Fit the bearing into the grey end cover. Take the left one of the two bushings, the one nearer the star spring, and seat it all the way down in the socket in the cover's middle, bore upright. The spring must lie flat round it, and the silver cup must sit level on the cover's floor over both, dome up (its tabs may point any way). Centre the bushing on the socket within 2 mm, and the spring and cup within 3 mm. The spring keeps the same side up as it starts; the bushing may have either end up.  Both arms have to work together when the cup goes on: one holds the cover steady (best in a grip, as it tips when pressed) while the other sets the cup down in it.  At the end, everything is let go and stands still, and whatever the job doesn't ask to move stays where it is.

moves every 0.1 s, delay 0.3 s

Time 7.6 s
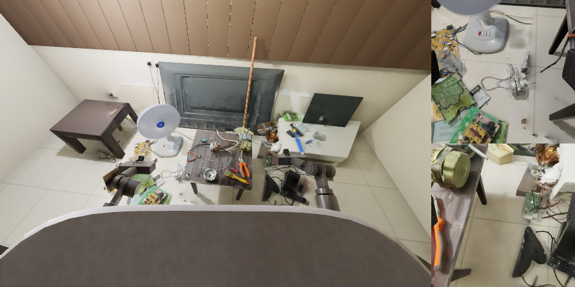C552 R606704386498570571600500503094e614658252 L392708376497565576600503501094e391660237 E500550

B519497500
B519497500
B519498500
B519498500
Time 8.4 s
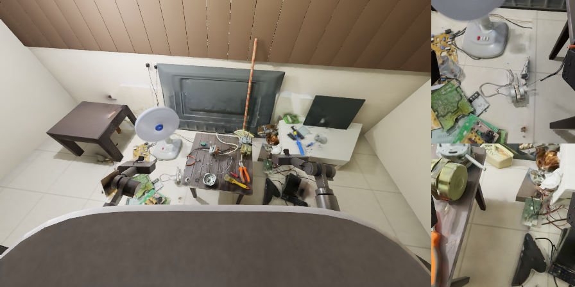C552 R605702388498570571600500502094e612656253 L391706378497565576600503501094e390658239 E500550

B519497500
B519497500
B519497500
B519497500
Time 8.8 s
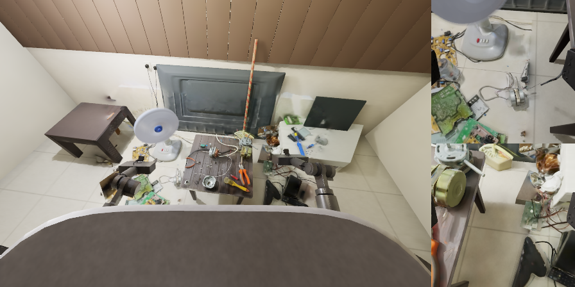C551 R605697388498570571600500502094e612651254 L392701379497565576600503501094e390653240 E500550

B518498500
B518498500
B518498500
B519497500
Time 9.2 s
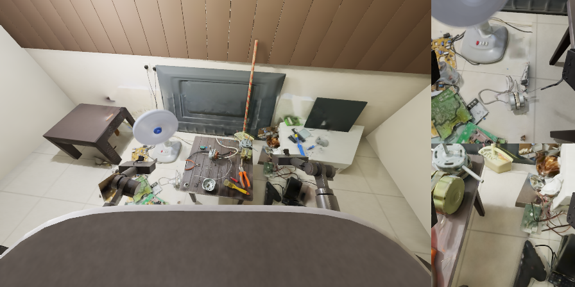C552 R604702386498570571600500502094e611656251 L390707376497565576600503500094e388659237 E500550

B519497500
B519497500
B519497500
B519497500
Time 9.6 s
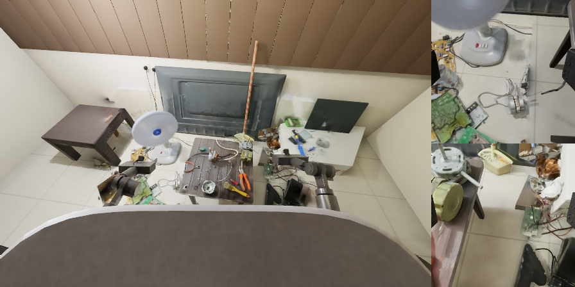C551 R602697388498570571600500502094e609651254 L389701380498565576600503500094e386653241 E500550

B519497500
B519497500
B519497500
B519498500
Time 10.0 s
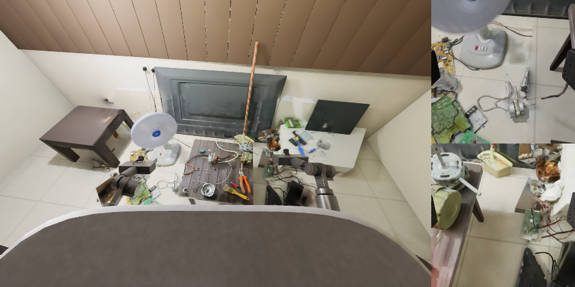C551 R604704387498570571600500502094e611658252 L390708378498565576600503500094e388660239 E500550

B519498500
B519498500
B519497500
B519497500
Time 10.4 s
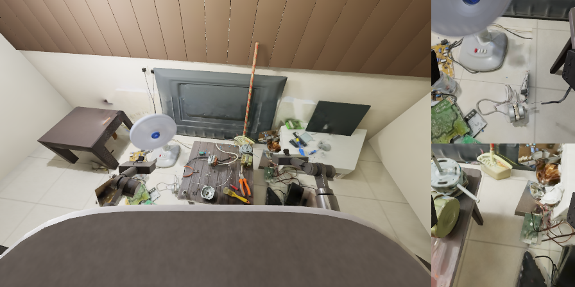C552 R605703385499570571600500501094e610657250 L392707379499565576600503499094e388659240 E500550

B519497500
B519497500
B519497500
B519497500
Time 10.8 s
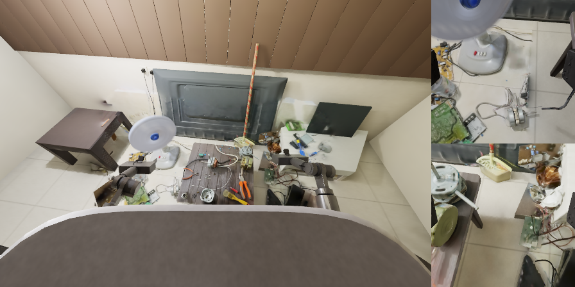C551 R605702387499570571600500501094e611656252 L391706379498565576600503499094e388658240 E500550

B519497500
B519497500
B519498500
B519498500
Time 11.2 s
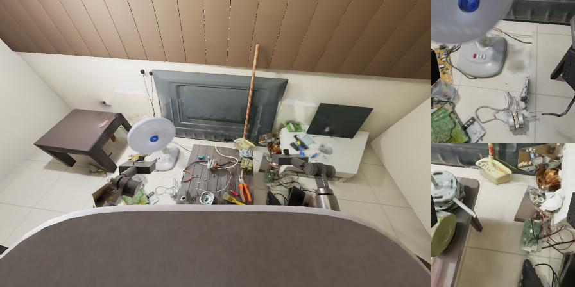C551 R603701388498570571600500502094e610655253 L390705379498565576600503500094e388657240 E500550

B518498500
B518497500
B518497500
B519497500
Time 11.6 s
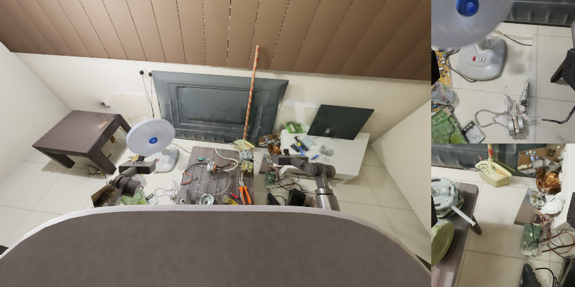C552 R605702387499570571600500501094e611656252 L391706379498565576600503500094e388658240 E500550

B519497500
B514498500
B509498500
hold
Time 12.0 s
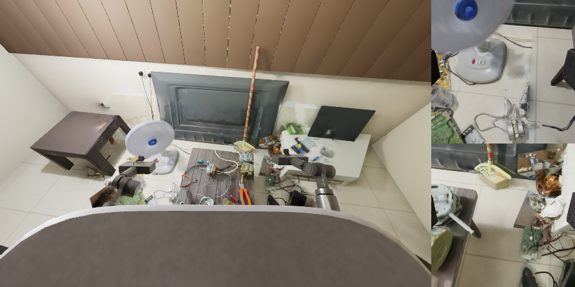C552 R605700387498570571600500502094e613654252 L392704377497565576600503501094e390656238 E500550

hold
hold
hold
L506503502499500498500e500500504
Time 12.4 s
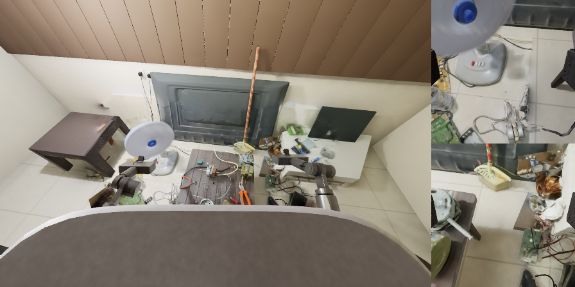C551 R605706384499570571600500501094e610660250 L391711378498565576600503499094e388663239 E500550

L525515505495500493500e503500515
L551528509490501487500e506498531
L573536510484501483500e509496545
L587538506479500482500e511492557
L592535499476500483500e513486564
L588531490473499487500e515480569
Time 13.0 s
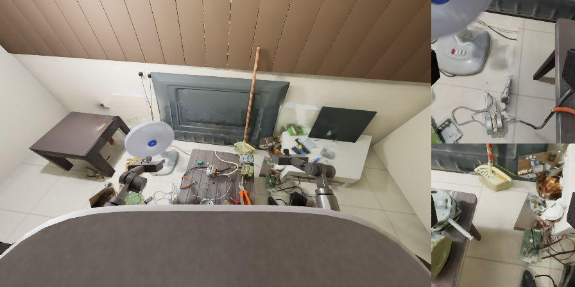C551 R605706384499570571600500501094e610660249 L406720380508573568599490499094e389662248 E500550

L574523482470497492500e516472572
L554514477470496498500e517465572
L530505476471493504500e517460567
L508496479474491509500e518456561
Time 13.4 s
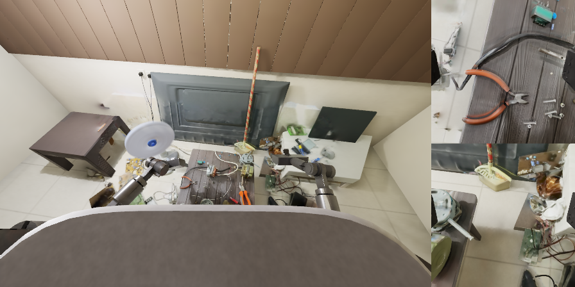C551 R605706384499570571600500501094e610660249 L443736376525590536595469511094e395655274 E500550

L492487485478489512500e516456553
L482481490482488513500e514458544
L478478495487489513500e512463534
L480480498491491510500e508472524
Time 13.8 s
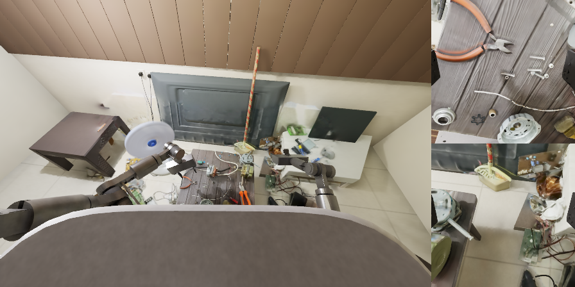C551 R605706384499570571600500501094e610660249 L454738365516599498593486533094e402639301 E500550

L487487500495495506500e504483513
L495495500499498502500e502494505
hold
hold
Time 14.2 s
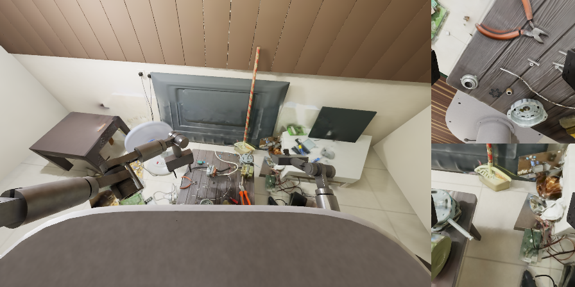C551 R605706384499570571600500501094e610660249 L446731362501598481588508547094e407626314 E500550

hold
hold
hold
hold
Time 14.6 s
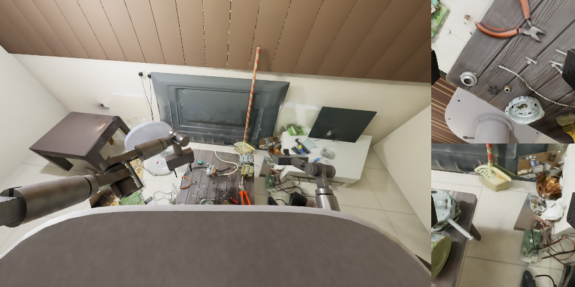C551 R605706384499570571600500501094e610660249 L447729362502598481588508548094e407625315 E500550

R500500500500500500460 L502506501500500500460
R500500500500500500460 L504511501500500500460
R500500500500500500466 L505513501500500500460
R500500500500500500483 L506513501500500500474
R500500500500500500493 L505512501500500500488
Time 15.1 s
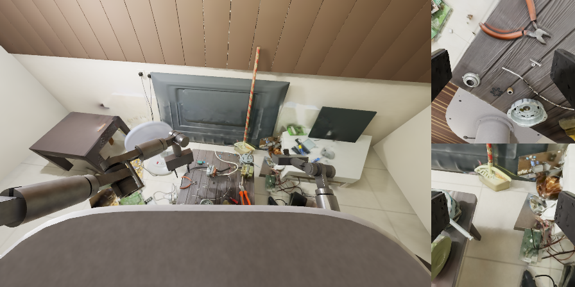C551 R605706384499570571600500501067e610660249 L445732362500598480587510549067e409624315 E500550

L506511502
L506511502e529487507
L507508502e514498503
L504510502
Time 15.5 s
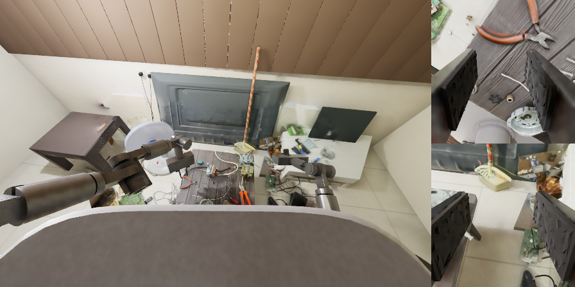C551 R605706384499570571600500501044e610661250 L446738362499598480587510548034e418621316 E500550

L502509501
L503510501
R500497500e501513503 L503508500
R500497500 L503509501
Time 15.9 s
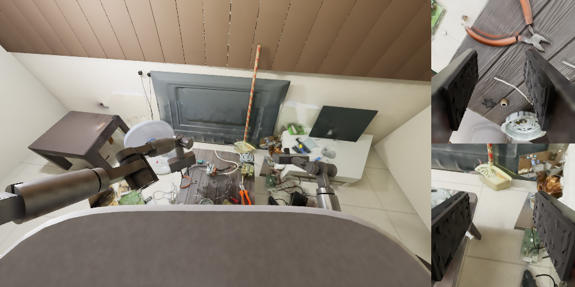C551 R606698392497570571600501503044e614655258 L450732367501598481586509550033e427610322 E500550

R500496499 L502507501
R500496500 L502506501
R500495500 L501505501
R500497500 L501506500
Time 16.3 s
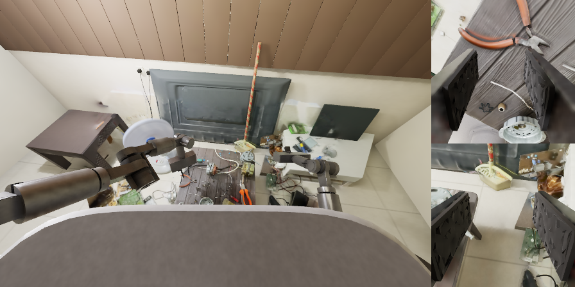C550 R608690391498570571600501501044e614650258 L454727369501598481587509549033e429605325 E500550

R500496500 L501505500
R500497500 L502504500
L501504501
R500498500 L501504501
